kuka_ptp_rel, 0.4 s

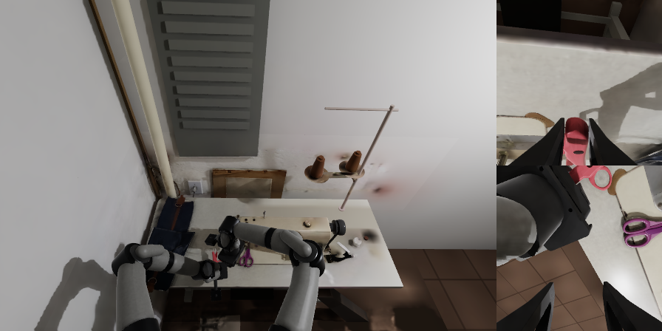R joints -89 23 -86 -94 86 70 -7, 366 -22 194, -5 1 -100, 89 -45 -5, 39. L joints -84 20 -116 -97 -34 11 -42, 382 54 45, 34 7 -94, -12 99 3, 20. Camera -100 -53 1207, 71 -3 -71, 0 -100 3

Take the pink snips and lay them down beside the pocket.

R: PTP_REL {A1 -6.05, A2 10.66, A3 -12.38, A4 -12.76, A5 -38.42, A6 -14.82, A7 -27.95}
R: GRIP(42.3)
L: PTP_REL {A1 5.36, A2 0.79, A3 1.06, A4 3.29, A5 -6.26, A6 -1.87, A7 1.95}
L: GRIP(0.0)
